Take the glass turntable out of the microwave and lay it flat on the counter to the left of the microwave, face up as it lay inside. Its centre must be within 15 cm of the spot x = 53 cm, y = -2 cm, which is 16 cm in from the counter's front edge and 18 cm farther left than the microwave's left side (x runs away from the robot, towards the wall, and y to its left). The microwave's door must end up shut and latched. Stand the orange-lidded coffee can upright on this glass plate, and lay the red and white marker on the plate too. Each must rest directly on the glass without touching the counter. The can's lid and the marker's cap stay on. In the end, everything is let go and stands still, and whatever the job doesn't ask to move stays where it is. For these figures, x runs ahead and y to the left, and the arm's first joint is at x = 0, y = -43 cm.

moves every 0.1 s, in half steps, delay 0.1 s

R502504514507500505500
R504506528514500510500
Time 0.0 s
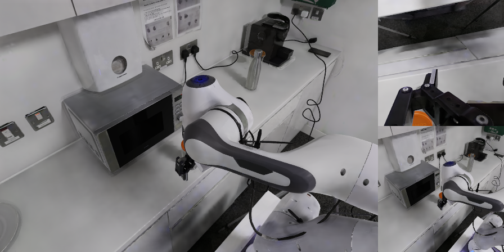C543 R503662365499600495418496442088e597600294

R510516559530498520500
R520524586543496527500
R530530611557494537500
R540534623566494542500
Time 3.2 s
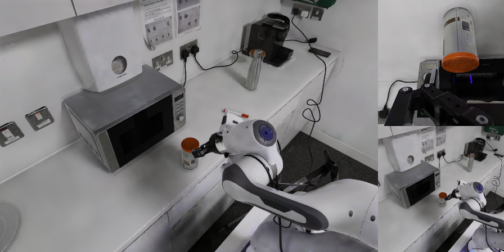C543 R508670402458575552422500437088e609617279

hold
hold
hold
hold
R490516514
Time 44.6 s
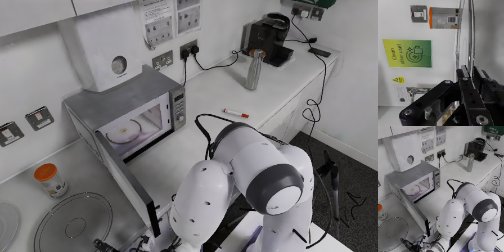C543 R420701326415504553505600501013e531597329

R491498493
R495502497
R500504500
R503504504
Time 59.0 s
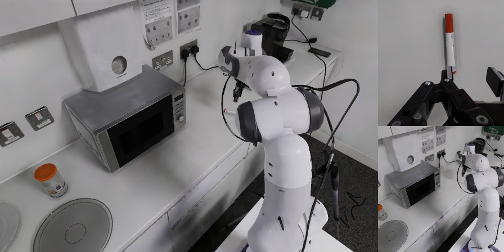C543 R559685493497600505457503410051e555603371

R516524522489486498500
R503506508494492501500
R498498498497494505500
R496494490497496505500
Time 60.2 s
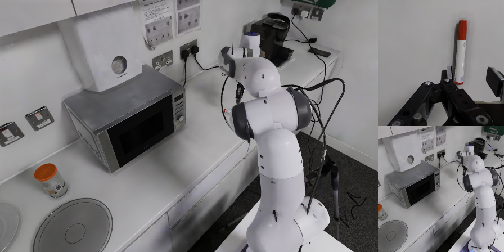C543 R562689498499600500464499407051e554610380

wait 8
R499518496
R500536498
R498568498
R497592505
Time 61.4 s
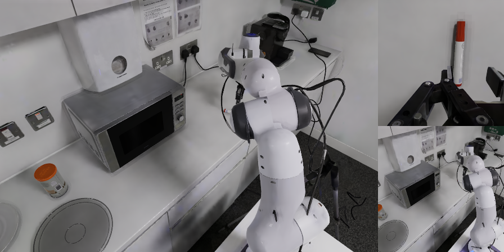C543 R562692496499600498464498407051e554610380

R497600509
R500600512
R503582516
R505566517
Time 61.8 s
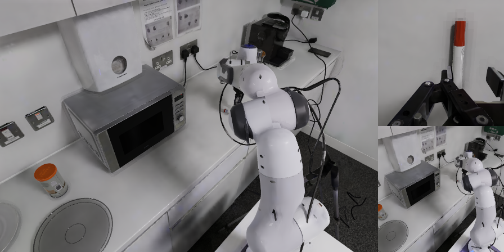C543 R561704495498600498464497407051e553611381

R505550517
R505540519
R505528517
R505520519
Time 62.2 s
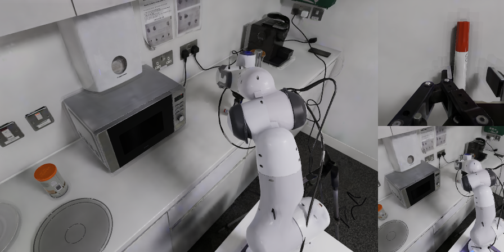C543 R561711495498600498464497407051e553612382

R507514519
R507512519
R505512519
R505512517
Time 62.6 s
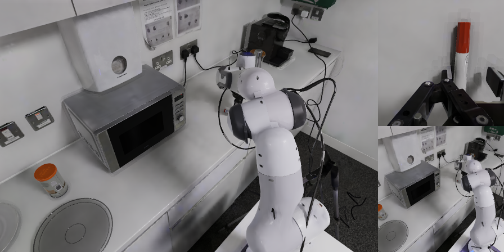C543 R561712495498600498464497407051e553613382

R505512515
R504510512
R501506508
R501500506
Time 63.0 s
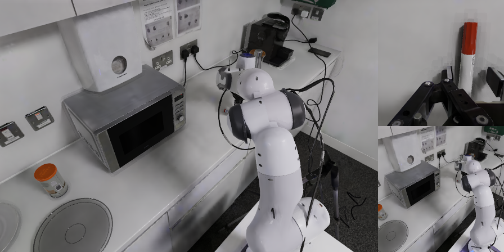C543 R562713497499600499464499407051e553613383

R499496504
R499494504
R499494504
hold
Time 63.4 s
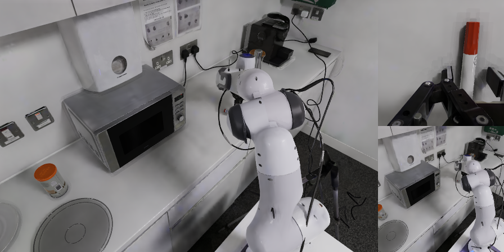C543 R562713497499600500464500407051e553614383

hold
hold
R499502496
R499502496
hold
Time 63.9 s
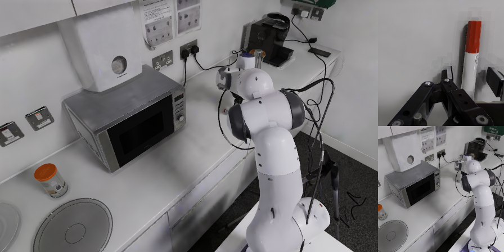C543 R562713498499600500464500407051e553614383

hold
hold
hold
hold
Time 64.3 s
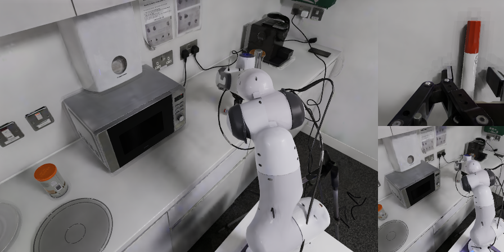C543 R562713497499600500464499407051e553614383

hold
hold
R502500500500500500460
R502500500500500500460
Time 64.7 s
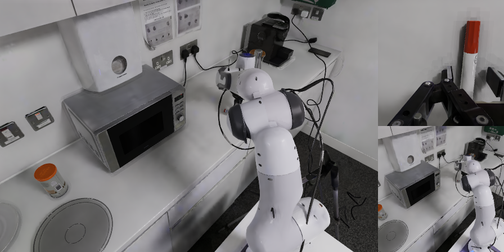C543 R562713497499600500464499407051e553614383

R500500500500500500460
R500500500500500500461
R500500500500500500469
R500500500500500500478
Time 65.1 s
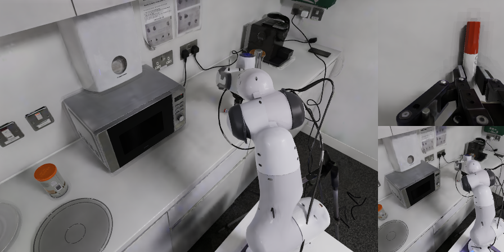C543 R562713497499600500464499407019e553614383

R500500500500500500483
R500500500500500500483
R500500500500500500483
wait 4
R500476500
R500452500
R493428493
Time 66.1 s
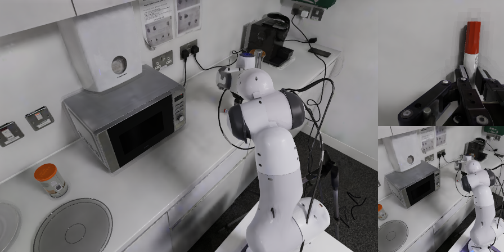C543 R562712497499600499464499407017e553614383

R489412484
R471414456500492498490
R455422432500484498490
R420436395500472498490
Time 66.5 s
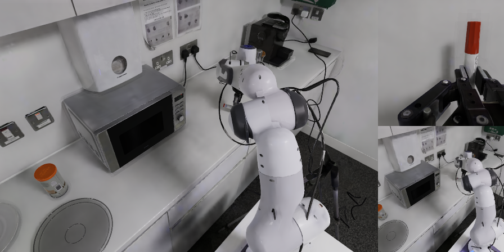C543 R559702497498600500466499406017e554611380

R393448363500464498490
R376456336500458498490
R372458322502456500490
R373462318504456501490
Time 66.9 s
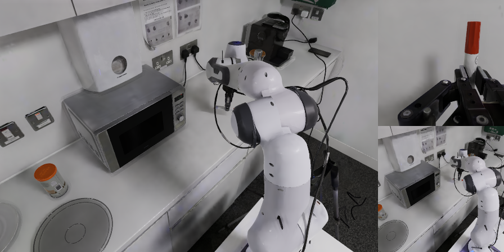C543 R543694483499600497482497402017e553602369

R377468319504456501490
R382474323506456501490
R383482327506456501490
R383488330506456501490
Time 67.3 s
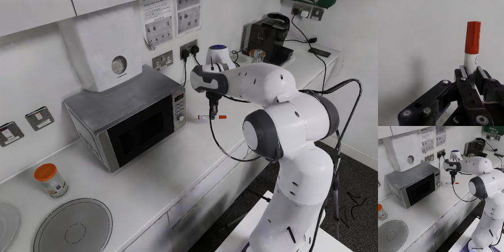C543 R523688460499600496505496400017e557593352

R384492332508456501490
R386496336508456501490
R387498338509456503490
R387500342509456503490
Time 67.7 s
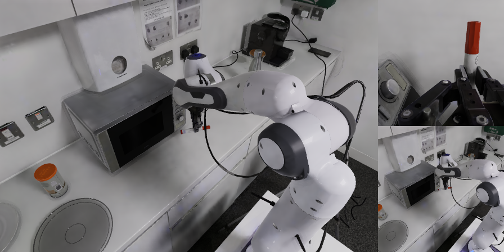C543 R505686440500600495526495404017e560590341

R388502346509456503490
R388502348509456503490
R387502352509456503490
R385502353507456503490
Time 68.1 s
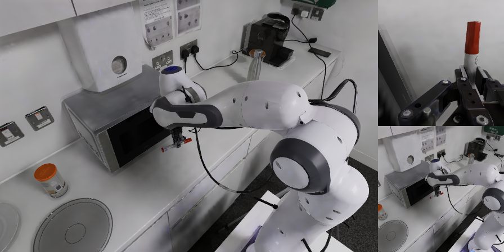C543 R483685414501600496551496414017e562589333

R383504355507456503490
R382506357505456505490
R378508358503456506490
R372512361503456506490
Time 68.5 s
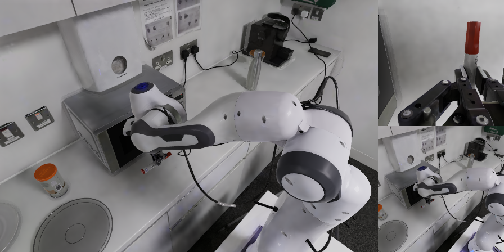C543 R464685391502600498569497428017e560589330

R367516366501456504490
R359522367501456504490
R355528369501458504490
R353534370499456504490
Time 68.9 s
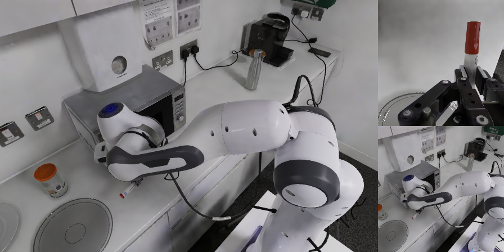C543 R447686369502600499584498445017e554590330

R352538372500456502490
R357540381500458502490
R363540391502460502490
R382542412502462502490
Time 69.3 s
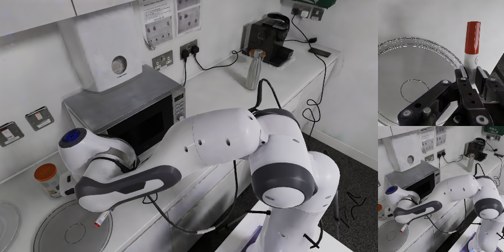C543 R428690347501600497593498464017e541593332

R399542429502466502490
R423554452502476502490
R440562467504484501490
R459572484504490501490
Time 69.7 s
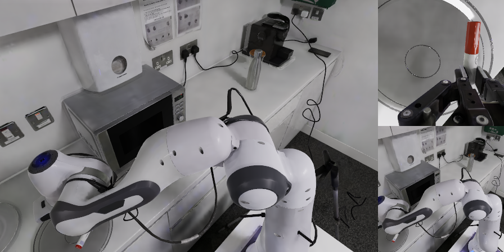C543 R415696335502600497597497478017e529599333

R471576495505494503490
R482564501505496503490
R486550502505498503490
R492536501505498505490
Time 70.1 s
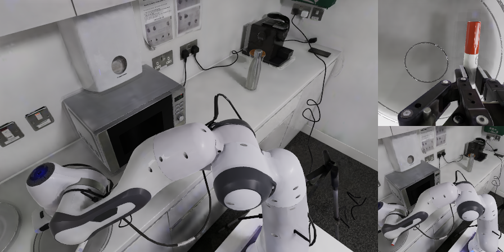C543 R412706334503600497598496480017e523602335

R492528501505498505490
R496520501505498505490
R498516502505498505490
R498514502505498503490
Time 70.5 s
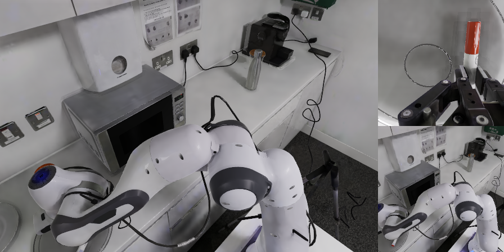C543 R411709334503600496598497480017e522603335

R500512502505498503490
R500512502505498503490
R500510502505498503490
R502510502505500503490
R502508500
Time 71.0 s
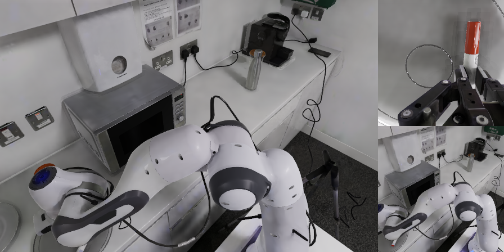C543 R410709334502600497598498481017e522604335

R504504499
R504502499
R506502501
R506502501
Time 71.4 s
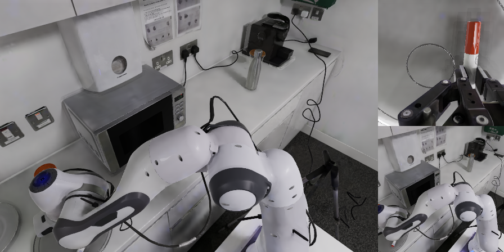C543 R410710334501600498598499482017e522604335

R506502501
R506502501
R506502501
R506502501
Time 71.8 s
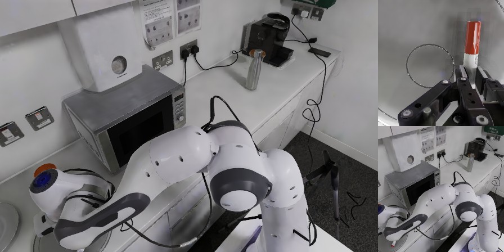C543 R410710334500600498598499480017e522603335

R506502501
R504502501
R504502501
R504502501
hold
R502502502500498500522
R502502500500498500522
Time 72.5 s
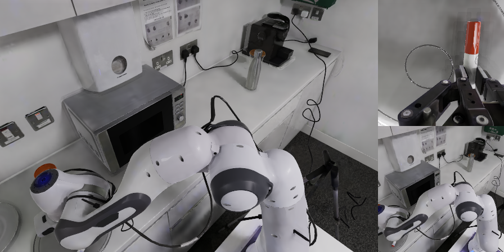C543 R411710334500600499598499480017e522603335

R502502500500498500522
R494496501500498500515
R492494499500498502507
R490492500
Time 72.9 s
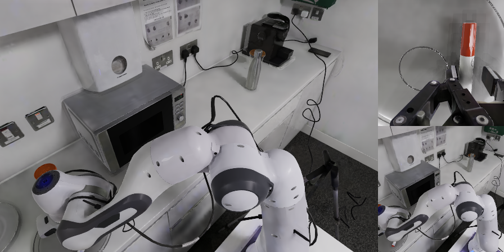C543 R412711334502600499598498480040e522603334

R490494500
R490494500
R490494500
R490494500
R490494500
R492494499
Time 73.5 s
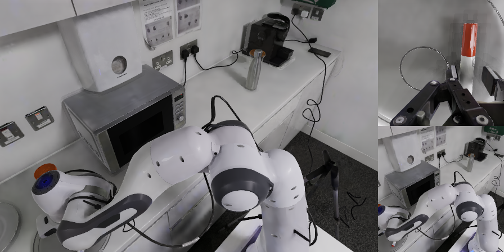C543 R412711334501600499598499481040e522603334

R494470499
R494446499
R496424503
R503408504
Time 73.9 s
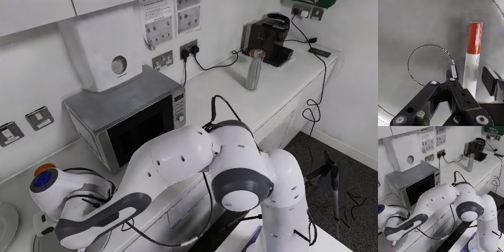C543 R410708335499600500598501481040e523603334

R502414510494512501506
R500424514491524506506
R489430532482546515517
R479430548477564522512
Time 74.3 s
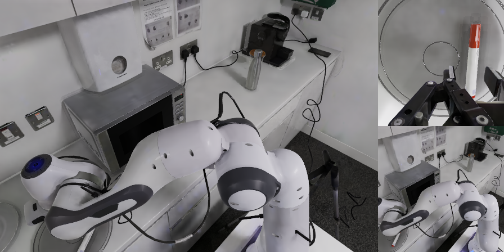C543 R407695337495600499597504477046e526601334

R466424562473576531526
R461420571471584535521
R461426573472588537526
R465436573472590537517
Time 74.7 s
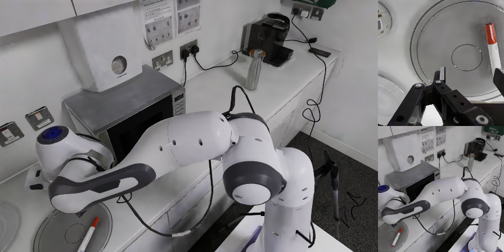C543 R400684347477597492582514444070e530598336

R467450570470590537516
R468462568470590537511
R469476570470588537500
R469486572470588537500
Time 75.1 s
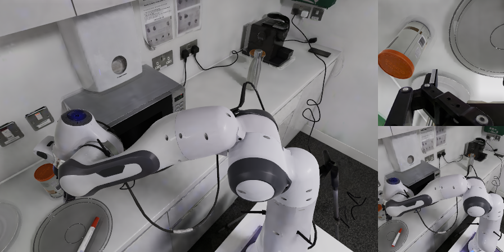C543 R390674359454589495547519414088e533597337

R469496570468586538500
R469504570468586538500
R469510560471576533500
R470516551474566528500
